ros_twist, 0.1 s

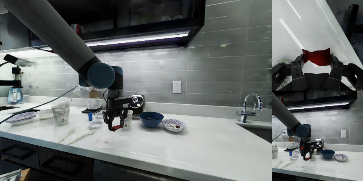R 463 143 79, 0 0 -100, -98 -17 0, 54. Camera 307 -313 310, 52 85 -10, 85 -52 0

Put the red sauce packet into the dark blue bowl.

twist: {linear: {x: 0.237, y: 0.020, z: 0.103}, angular: {x: 0.00, y: -0.01, z: 0.44}}
gripper: {position: 0.054}
